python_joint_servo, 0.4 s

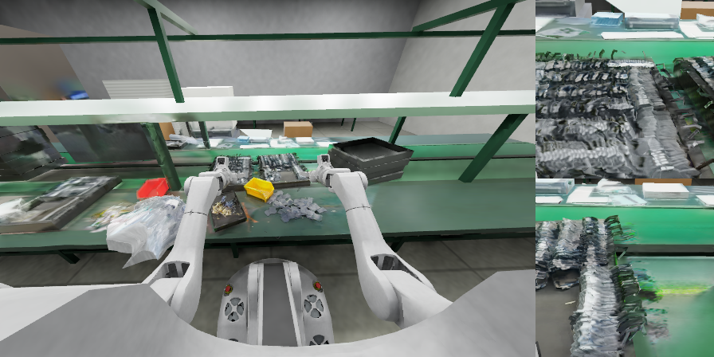R joints -68 0 0 -102 -1 -54 0, 511 -241 119, 89 -2 -45, -1 -100 2, 119. L joints 68 -1 1 -101 0 54 0, 514 206 121, 90 -3 -44, -3 -100 2, 119. Base. Camera -234 24 570, 84 -1 -54, -3 -100 -2
right.servo_j([-1.187, -0.005, 0.007, -1.773, -0.018, -0.950, 0.001])
right.gripper.move(0.119)
left.servo_j([1.184, -0.017, 0.018, -1.766, -0.004, 0.938, -0.006])
left.gripper.move(0.119)
base.move(0.000, 0.000, 0.000)

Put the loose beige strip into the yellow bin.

base.move(0.019, 0.001, 0.001)
